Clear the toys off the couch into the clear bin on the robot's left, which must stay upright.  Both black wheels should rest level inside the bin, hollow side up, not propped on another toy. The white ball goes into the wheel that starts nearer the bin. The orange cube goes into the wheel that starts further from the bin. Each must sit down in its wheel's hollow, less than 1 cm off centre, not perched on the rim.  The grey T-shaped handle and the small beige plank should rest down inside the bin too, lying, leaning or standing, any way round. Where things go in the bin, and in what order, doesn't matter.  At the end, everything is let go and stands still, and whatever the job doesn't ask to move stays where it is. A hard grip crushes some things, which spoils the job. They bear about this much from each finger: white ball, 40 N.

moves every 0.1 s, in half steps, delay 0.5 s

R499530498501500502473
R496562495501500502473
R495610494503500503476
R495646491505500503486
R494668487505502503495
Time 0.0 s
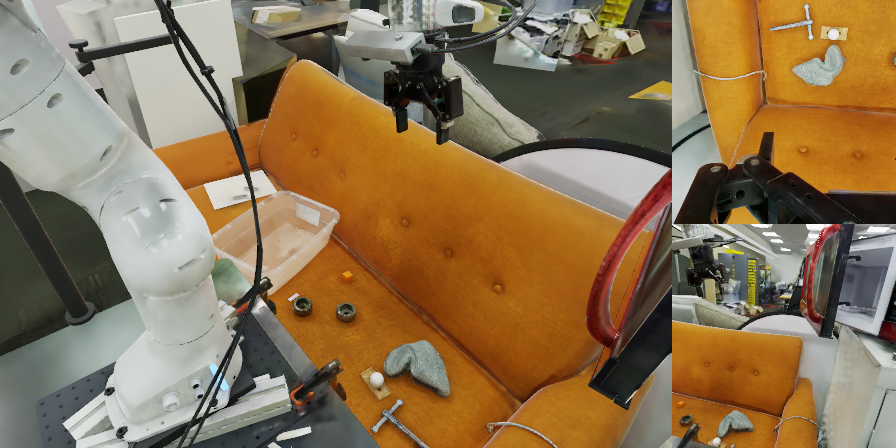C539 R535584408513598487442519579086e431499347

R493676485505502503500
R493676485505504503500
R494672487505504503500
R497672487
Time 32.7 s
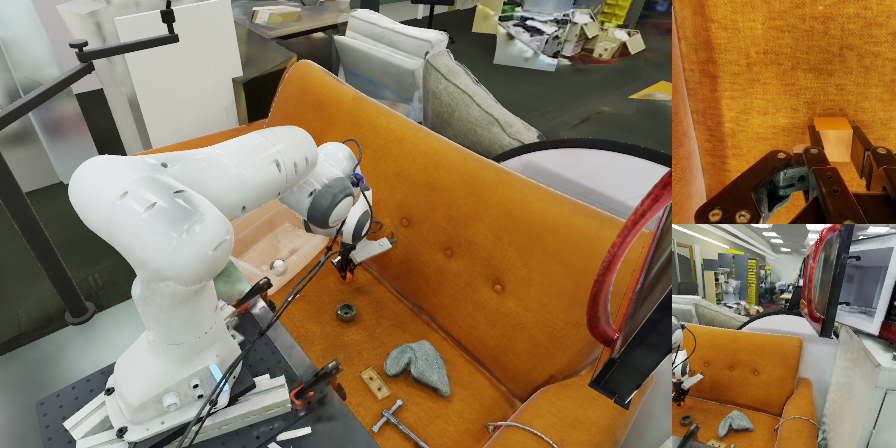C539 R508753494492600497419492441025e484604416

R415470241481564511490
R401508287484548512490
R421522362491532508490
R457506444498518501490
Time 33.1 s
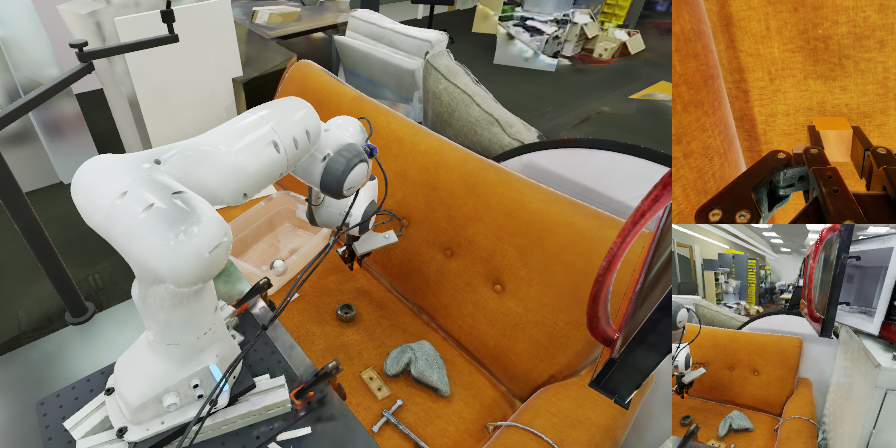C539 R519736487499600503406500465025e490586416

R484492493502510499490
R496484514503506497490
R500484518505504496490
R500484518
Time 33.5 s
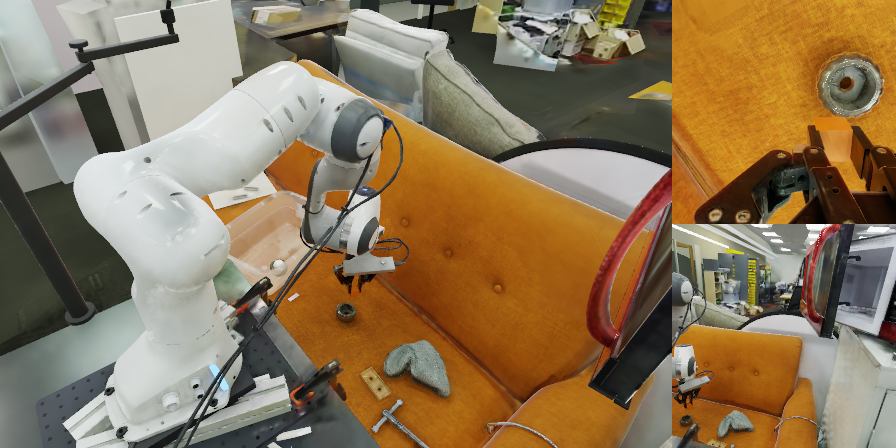C539 R510738457494600495401493486025e493574414

R500486516
R498488510
R497490505
R498494501
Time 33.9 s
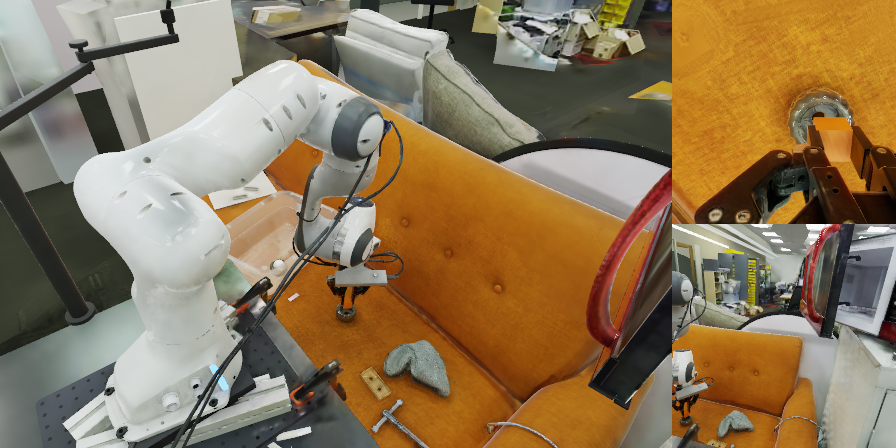C539 R508739455493600495401493490025e493573414

hold
hold
hold
hold
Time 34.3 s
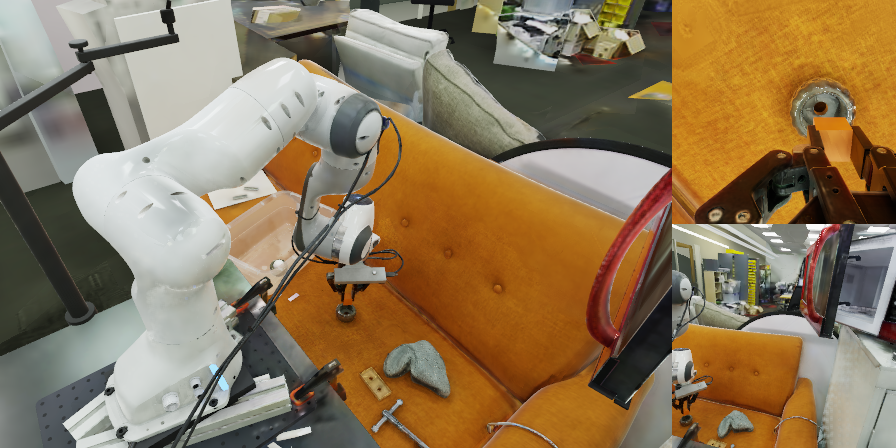C539 R508738457494600497401494491025e492572415

hold
hold
R502520499
R502536496
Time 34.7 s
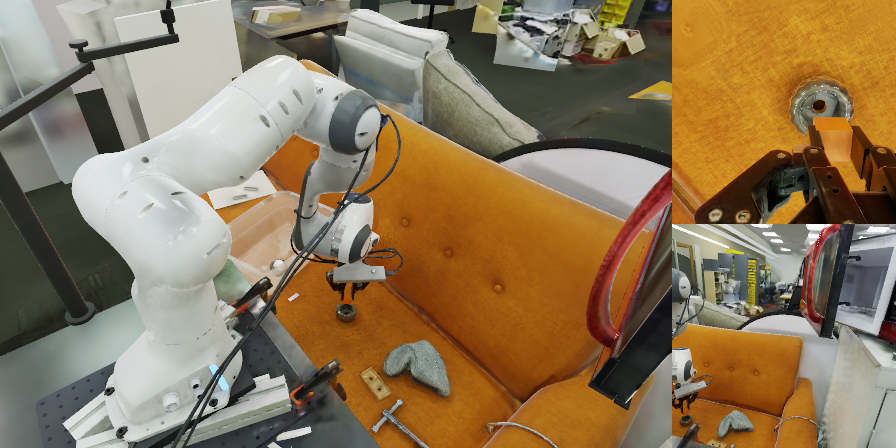C539 R508737457495600497401494491025e492572415

R502548496
R502558499
R503560503
R504560507
R505550509
R504542507
R507532508
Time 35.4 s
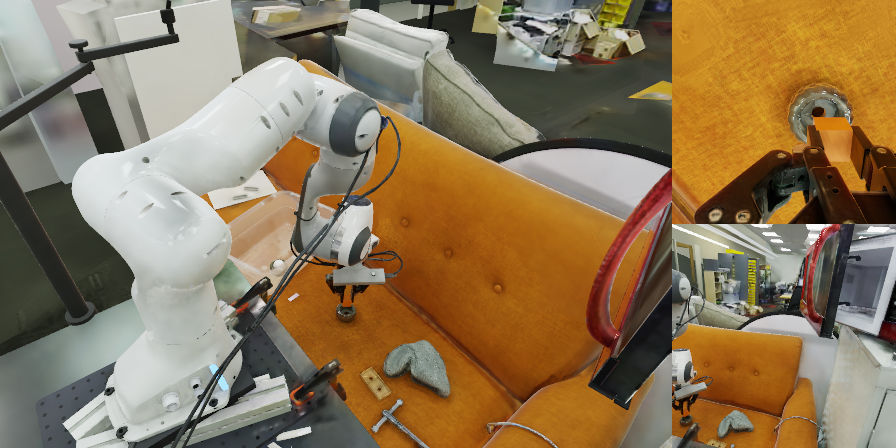C539 R507740455494600496401494491025e492574415

R507524508
R507524508
R505524506
R505524506
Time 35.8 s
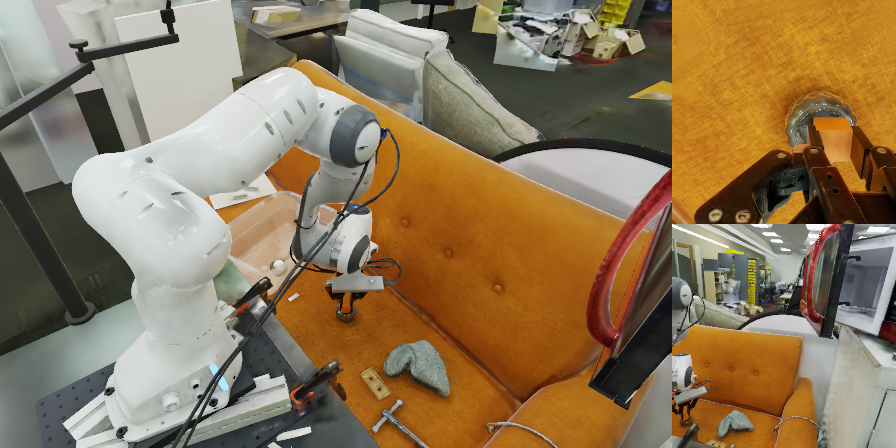C539 R507745454494600496401494491025e492578415

R505524506
R505524506
R504522505
R500516503
hold
R501494502
R502492499
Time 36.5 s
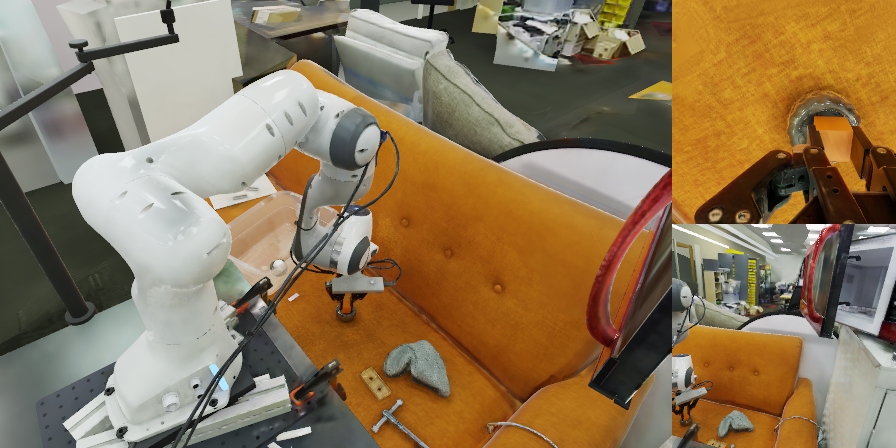C539 R507747455494600497401494491025e492580415

R500492497
R500492497
R499492498
R499492498
